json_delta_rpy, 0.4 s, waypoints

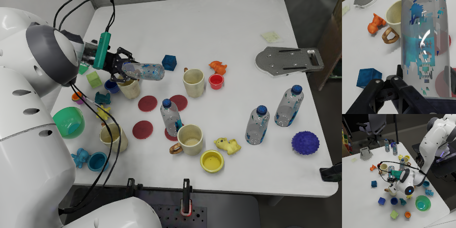R 664 119 176, 11 -77 -63, -89 21 -40, 62. Camera 16 -196 856, 53 18 -83, 8 -98 -17

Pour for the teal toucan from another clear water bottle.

{"arm": {"position": {"x": -0.5, "y": -0.1, "z": 1.0}, "rotation": {"roll": 0.8, "pitch": 0.2, "yaw": 0.4}, "grip": 0.25}}
